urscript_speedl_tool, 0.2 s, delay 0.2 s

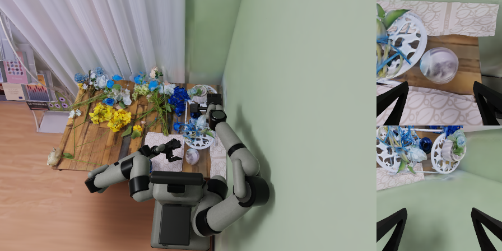R 134 858 551, 4 82 57, 1 -57 82, 89. L -31 1229 453, 79 61 6, 8 -1 -100, 89. Camera 1362, 1 89 46, 100 -2 0

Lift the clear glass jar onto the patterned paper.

speedl(in_tool([0.000, 0.000, 0.000, 0.00, 0.00, 0.00]), a=5) # right
rq_move(2) # right
speedl(in_tool([-0.122, -0.013, 0.100, 0.01, -0.01, 0.01]), a=5) # left
rq_move(3) # left
